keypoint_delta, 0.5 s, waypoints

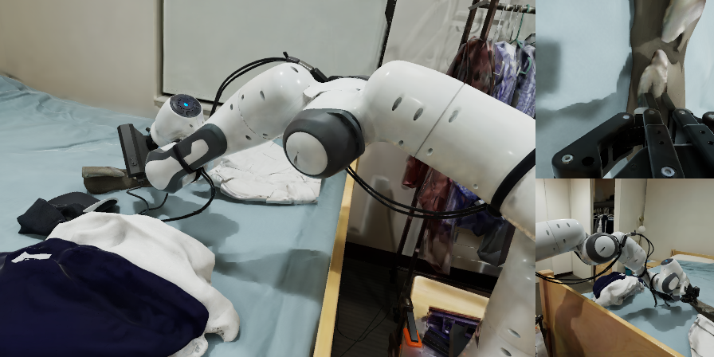R -297 455 1001, -42 73 54, -41 -68 61, 9. Camera 522, 4 40 92, 99 -11 0

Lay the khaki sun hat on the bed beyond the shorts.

R493529497515523471495498505
